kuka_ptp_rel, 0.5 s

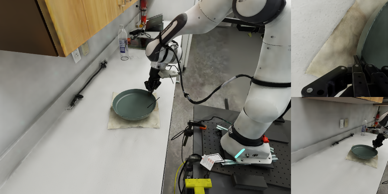R joints -33 14 3 -132 34 140 -21, 480 -198 250, 18 33 -93, 54 75 37, 4. Camera 341 520 870, 17 -73 -66, -97 -23 0

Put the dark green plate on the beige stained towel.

PTP_REL {A1 -0.24, A2 2.16, A3 0.23, A4 0.39, A5 1.35, A6 1.35, A7 -1.92}
GRIP(0.0)
